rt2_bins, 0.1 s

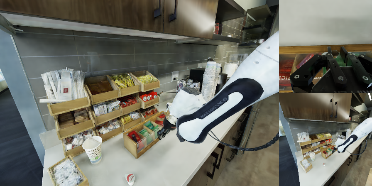R 615 75 45, 40 5 -91, -12 99 0, 28. Camera 242 452 493, 80 -50 -32, -54 -84 -4

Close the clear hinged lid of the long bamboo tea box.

0 124 127 134 128 128 128 54
